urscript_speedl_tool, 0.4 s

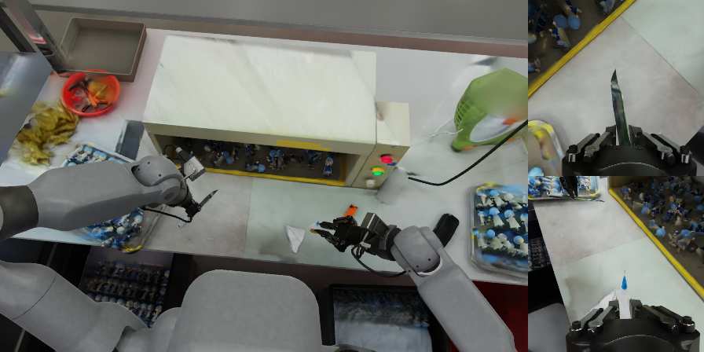R 154 1019 277, -62 71 34, 48 0 88, 13. L -176 1037 337, 14 99 11, 64 0 -77, 16. Camera 1124, 1 92 39, 100 -1 0

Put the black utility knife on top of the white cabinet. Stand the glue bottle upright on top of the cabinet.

speedl(in_tool([0.037, 0.034, -0.031, 0.00, 0.00, 0.00]), a=5) # right
rq_move(224) # right
speedl(in_tool([0.031, -0.009, -0.042, -0.09, 0.01, 0.47]), a=5) # left
rq_move(255) # left
